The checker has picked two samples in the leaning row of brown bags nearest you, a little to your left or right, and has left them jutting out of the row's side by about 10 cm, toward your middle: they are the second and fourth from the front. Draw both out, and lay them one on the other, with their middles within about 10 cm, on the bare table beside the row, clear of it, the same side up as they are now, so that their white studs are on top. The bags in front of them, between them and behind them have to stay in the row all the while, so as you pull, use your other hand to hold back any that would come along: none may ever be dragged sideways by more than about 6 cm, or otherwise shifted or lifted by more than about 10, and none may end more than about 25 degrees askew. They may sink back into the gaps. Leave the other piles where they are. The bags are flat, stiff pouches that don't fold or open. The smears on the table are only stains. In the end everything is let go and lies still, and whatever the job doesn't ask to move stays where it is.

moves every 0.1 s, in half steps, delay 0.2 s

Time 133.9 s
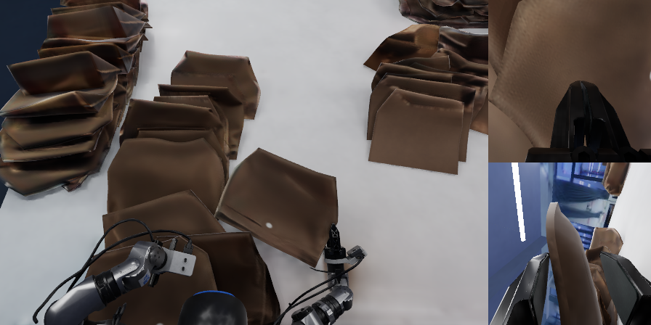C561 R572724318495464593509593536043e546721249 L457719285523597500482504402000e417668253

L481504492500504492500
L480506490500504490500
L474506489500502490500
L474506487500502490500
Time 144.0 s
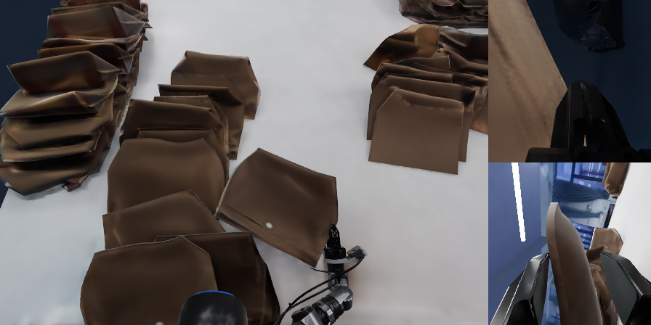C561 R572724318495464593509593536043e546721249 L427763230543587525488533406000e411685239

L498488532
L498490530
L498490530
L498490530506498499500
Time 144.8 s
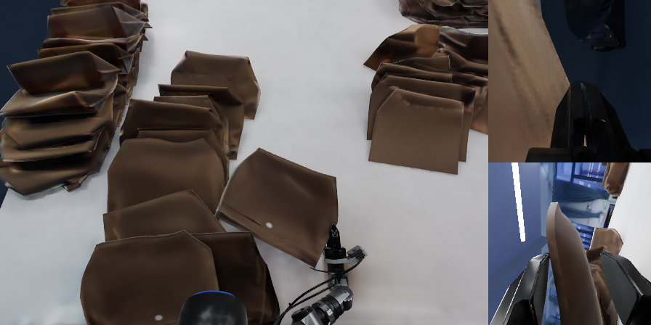C561 R572724318495464593509593536043e546721249 L425760236543587524489532406000e412680239

L497494528506500499500
L497494528506500499500
L497494528508498501500
L497496528508498501500
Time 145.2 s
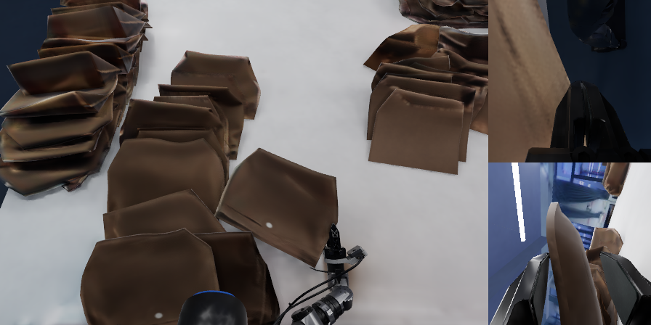C561 R572724318495464593509593536043e546721249 L425759237544587524489531406000e412679239

L495496528508500501500
L495494528508500501500
L496494530508500501500
L496494530508498501500
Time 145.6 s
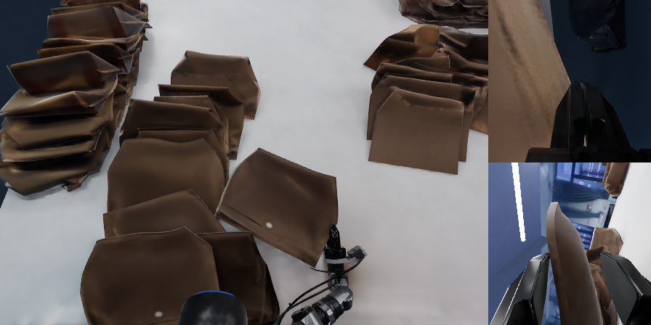C561 R572724318495464593509593536043e546721249 L425758238544587523489531406000e412678239

L495494528508498501500
L494494529510498500500
L496494530510500500500
L499496528508500500500
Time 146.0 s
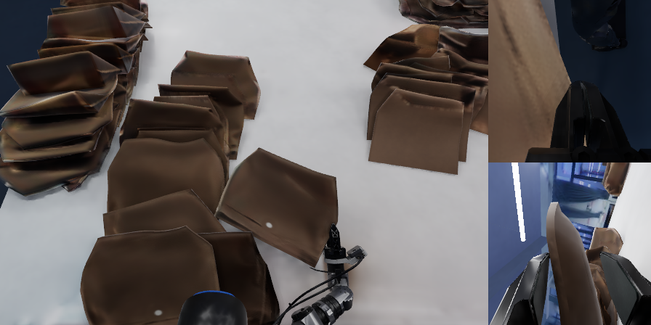C561 R572724318495464593509593536043e546721249 L425757239543587523489531405000e412677239

L497496526508500500500
L497498524508500500500
L497498524510498500500
L497498524510500502500
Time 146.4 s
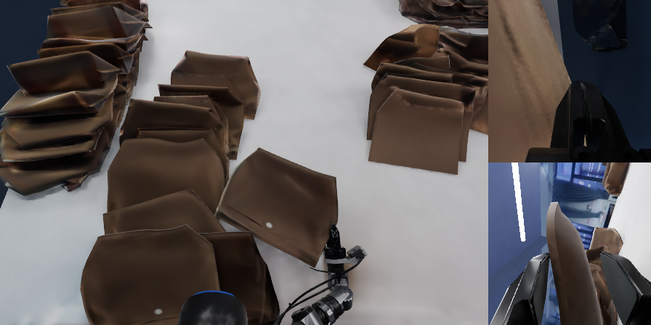C561 R572724318495464593509593536043e546721249 L425757240544587523489531405000e412676239

L498498522508500501500
L498498520508500501500
L496498520508498501500
L496498520508498501500
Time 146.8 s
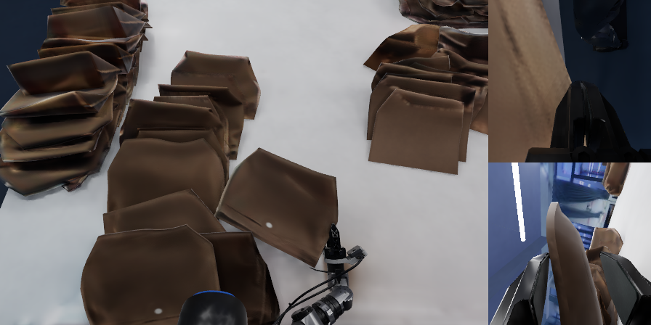C561 R572724318495464593509593536043e546721249 L425757240544587523489531406000e412676239

L487486524508498501500
L479474526508498501500
L472466539506500501500
L472468539
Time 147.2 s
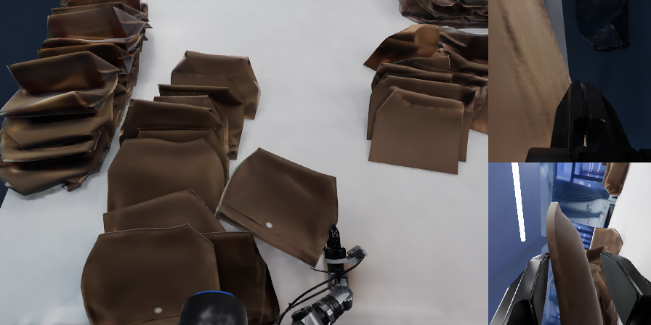C561 R572724318495464593509593536043e546721249 L424756242544586525490533406000e413676239

L476474538
L480482531
L481486525
L484490521
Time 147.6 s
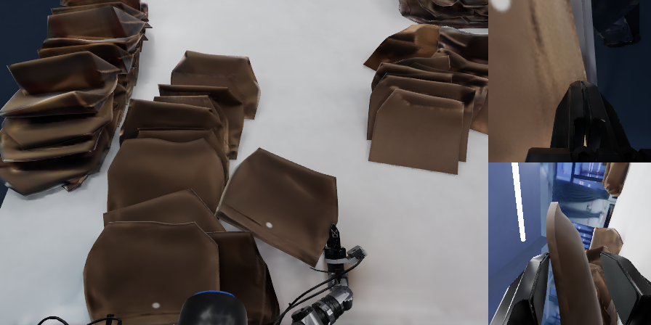C561 R572724318495464593509593536043e546721249 L420751249543586527489535407000e413672239

L486450508493502495500
L487410495486504489500
L492384509478504486500
L505384527473504483500
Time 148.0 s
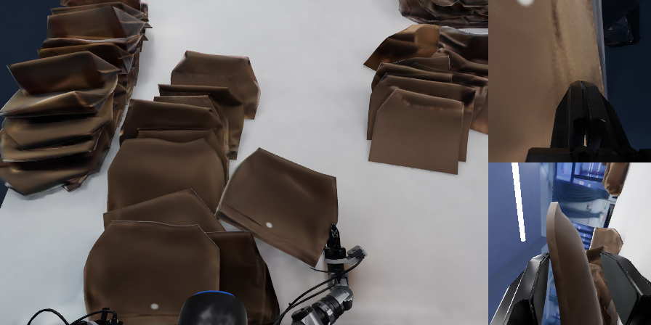C561 R572724318495464593509593536043e546721249 L417745252545586525490533406000e414670239

L520392567478500486500
L526400597486500489500
L537412625496500489500
L530440591500494490500
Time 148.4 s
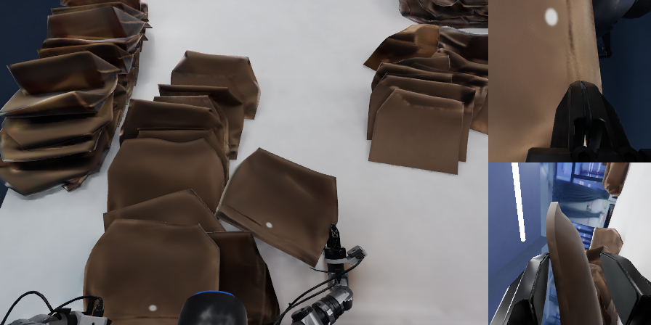C561 R572724318495464593509593536043e546721249 L416727255550586507491513401000e417664239

L516472523487492493500e492518454
L499500485484496501500e495512475
L496504489491498502500
L496506489491500502500
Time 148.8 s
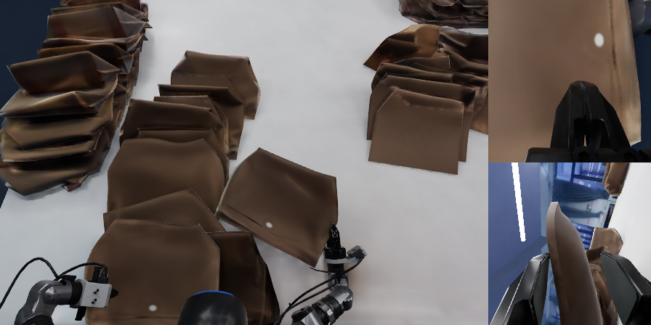C561 R572724318495464593509593536043e546721249 L421718269555583509492516402000e417663234

hold
L501494506
L499496504
hold
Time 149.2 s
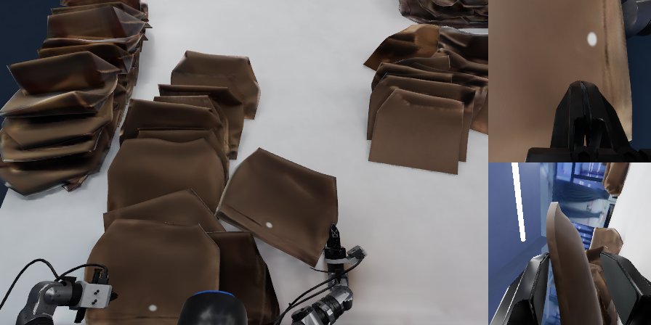C561 R572724318495464593509593536043e546721249 L421719267554584505493511401000e417664233

hold
hold
hold
L506496511500498502500
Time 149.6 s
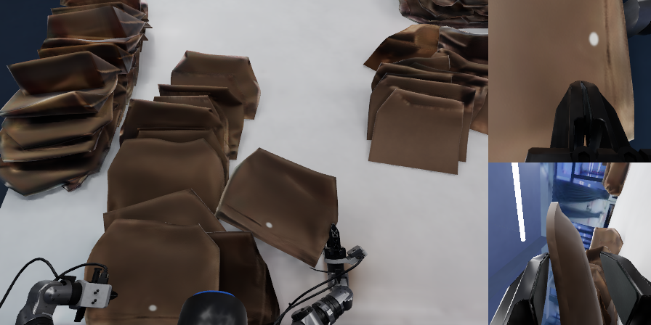C561 R572724318495464593509593536043e546721249 L421718268554584506492512401000e417664232

L512492521500494502500
L517490528499494504500
L516492525499494506500
L516494523497494507500
L516492523497492506500
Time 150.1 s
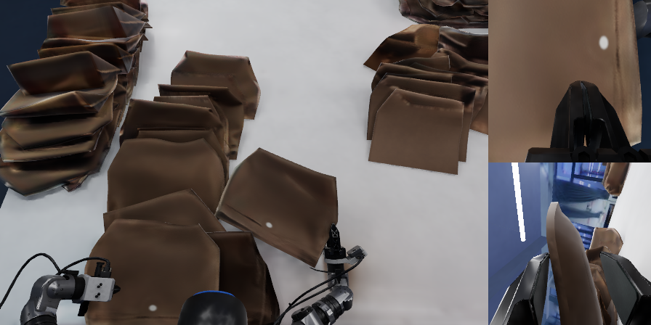C561 R572724318495464593509593536043e546721249 L422717272554584508495513401000e417665231

L516492523497494506500
L513494519
L514492521499498504500
L518492526501496504500
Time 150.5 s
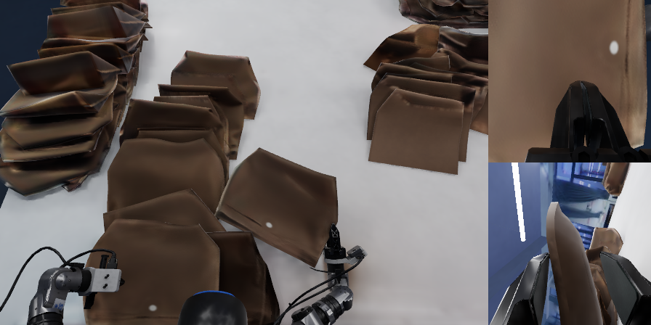C561 R572724318495464593509593536043e546721249 L425715276551586509499511401000e417666231

L519490530501496504500
L521490530501496506500
L521488530501496506500
L521488530501496506500
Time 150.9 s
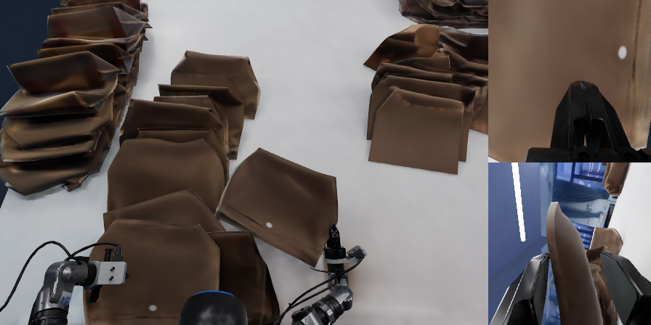C561 R572724318495464593509593536043e546721249 L427714280549587511502511401000e416666232

L518488532501496504500
L514490523
L514490523501496504500
L518490526501496504500
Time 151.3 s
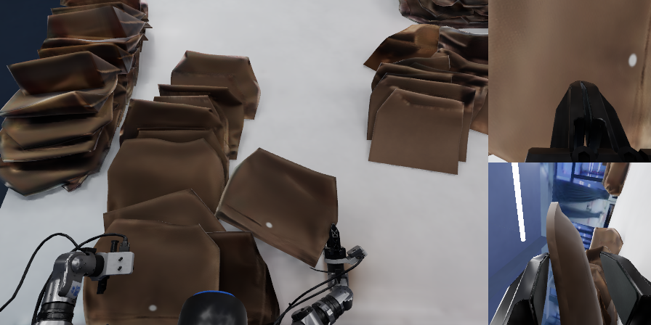C561 R572724318495464593509593536043e546721249 L430713284546588512505510401000e416667234

L521488530503496507500
L521486530503496507500
L521486530503496507500
L520486532503494507500
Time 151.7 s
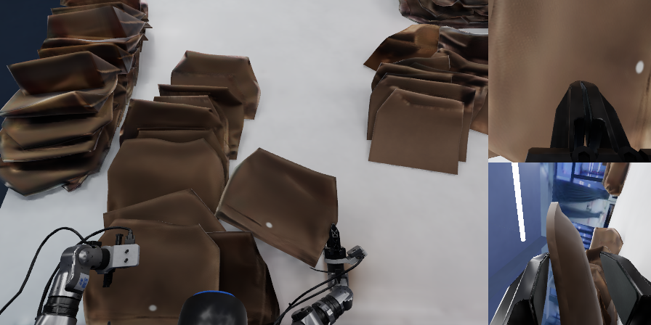C561 R572724318495464593509593536043e546721249 L433711288544589513508510401000e415668237

L518486532505494507500
L512488523505496505500
L512488523505496505500
L516486525505496505500
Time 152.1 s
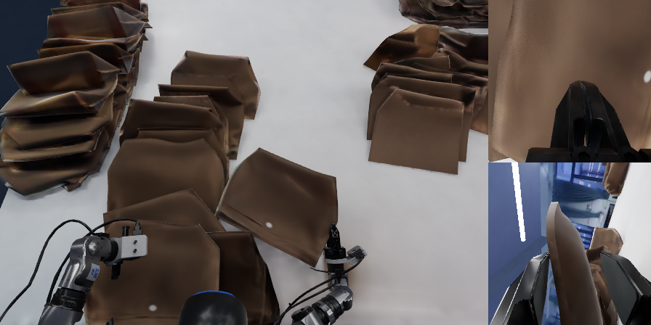C561 R572724318495464593509593536043e546721249 L436710293542590514512510401000e414670241

L523486531505496505500
L521486530505494507500
L521486530507492507500
L519484530507492507500
